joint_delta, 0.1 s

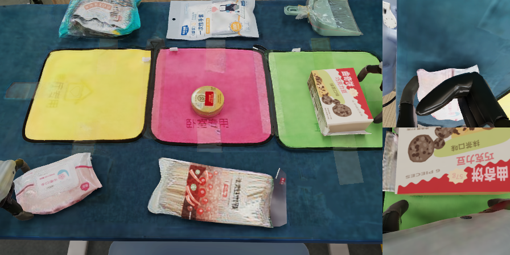R joints 43 -81 -5 -41 -95 41 47, 486 -385 31, -3 42 -91, 100 5 -1, 104, tips 4 67 145, 4 161 145, -14 84 91, -31 83 84, -45 82 69. L joints -6 -78 -2 -106 54 75 36, 258 370 16, 14 -38 -91, 95 32 1, 91, tips 11 73 138, 21 152 144, 32 81 98, 42 80 77, 56 83 63. Camera 8 -1 695, 52 4 -85, 2 -100 -3

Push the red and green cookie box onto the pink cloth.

R500500500500500501500500 L500500500500500500500460t500500500
